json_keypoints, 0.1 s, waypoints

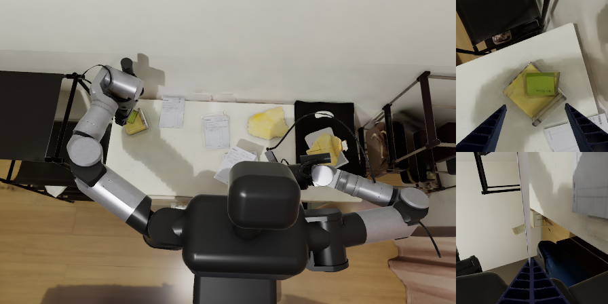R 171 8 132, 0 95 -32, -4 -32 -95, 1. L 442 442 97, 8 24 -97, 95 -32 0, 79. Camera -40 56 1189, 30 0 -96, 3 -100 1
{"right": {"points": [171.3, -106.1, 170.1, 171.3, 10.9, 141.5, 170.4, 4.2, 121.8]}, "left": {"points": [432.0, 412.6, 212.6, 488.7, 425.8, 96.5, 394.4, 457.2, 96.6]}}

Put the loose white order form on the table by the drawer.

{"right": {"points": [171.5, -86.0, 168.9, 171.9, 30.8, 139.8, 171.1, 24.4, 120.9]}, "left": {"points": [432.0, 412.2, 212.5, 489.2, 425.3, 96.4, 393.9, 457.2, 96.5]}}
